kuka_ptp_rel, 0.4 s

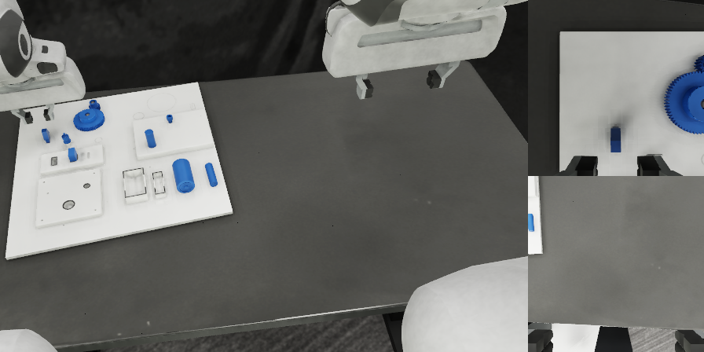R joints 0 -38 1 -158 0 120 45, 334 -242 320, 1 -2 -100, 2 -100 2, 78. L joints 7 41 -2 -101 2 143 45, 656 319 72, 1 0 -100, 8 -100 0, 25. Camera -122 5 700, 66 -11 -75, -17 -99 0

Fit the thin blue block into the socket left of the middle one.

L: PTP_REL {A1 0.01, A2 1.23, A3 0.04, A4 0.49, A5 0.04, A6 0.76, A7 0.02}
L: GRIP(26.3)
